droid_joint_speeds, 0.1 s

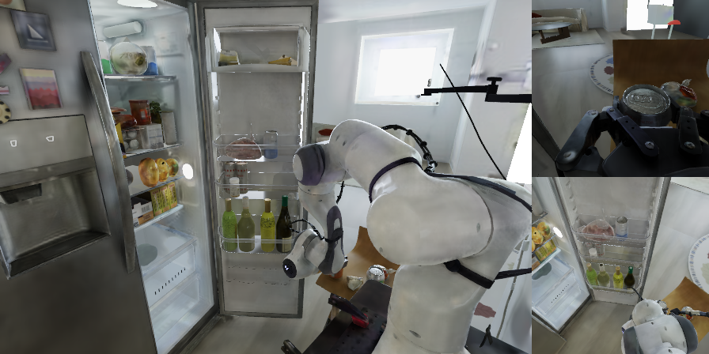R joints -29 75 -7 -93 -112 117 -11, 399 -514 692, -7 -96 -28, -100 7 0, 67. Camera -34 433 1384, 64 -70 -32, -74 -68 0

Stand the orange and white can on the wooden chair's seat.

[-0.03, 0.04, 0.01, 0.06, -0.01, 0.04, -0.04, 0.69]
